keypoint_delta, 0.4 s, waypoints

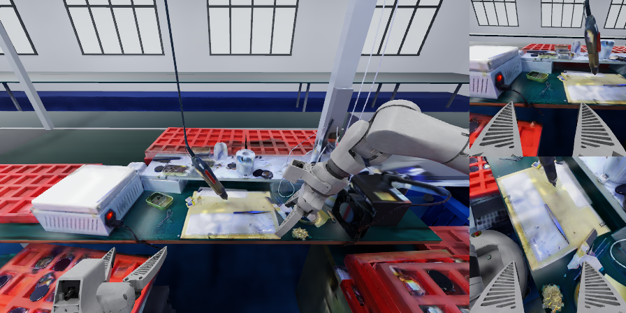R 159 485 427, -37 91 18, 43 0 90, 119. L -243 456 291, -2 39 92, 100 0 2, 119. Base. Camera 539, 0 51 86, 100 0 0

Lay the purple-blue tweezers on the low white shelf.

R482493553533498514449502435 L500500500 B500500500
